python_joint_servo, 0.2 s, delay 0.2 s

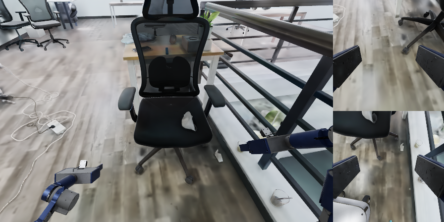R joints -74 73 108 -137 31 120 -5, 507 -344 710, 56 11 -82, 19 -98 0, 86. L joints -78 -89 104 -103 17 46 -22, 570 386 463, 73 1 -68, 2 -100 1, 86. Torso joints 277. Base. Camera 112 -2 1210, 78 0 -63, 0 -100 0
right.servo_j([-1.298, 1.281, 1.881, -2.389, 0.549, 2.100, -0.085])
right.gripper.move(0.086)
left.servo_j([-1.357, -1.548, 1.822, -1.789, 0.302, 0.796, -0.386])
left.gripper.move(0.086)
torso.move(0.277)
base.move(0.000, 0.000, 0.000)

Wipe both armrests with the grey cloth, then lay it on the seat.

base.move(0.017, 0.010, 0.001)
